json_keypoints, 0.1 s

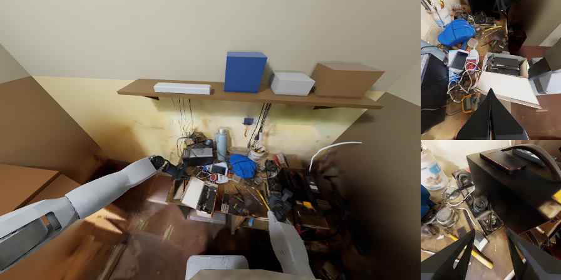R 431 -384 103, 59 -55 -59, -68 -74 1, 59. L 517 195 218, -5 -73 -68, -100 7 -1, 0. Base. Camera 155 58 895, 72 0 -70, 0 -100 0
{"right": {"points": [359.6, -318.2, 172.8, 457.7, -355.3, 102.4, 404.2, -413.5, 102.8]}, "left": {"points": [522.8, 283.4, 298.9, 506.8, 196.0, 217.6, 526.8, 194.5, 217.7]}, "base": [0.0, 0.0, 0.000]}

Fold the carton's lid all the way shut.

{"right": {"points": [359.5, -318.2, 172.8, 458.1, -354.6, 102.4, 403.9, -413.8, 102.8]}, "left": {"points": [549.6, 342.8, 262.4, 524.8, 262.0, 176.6, 544.3, 257.8, 177.3]}}
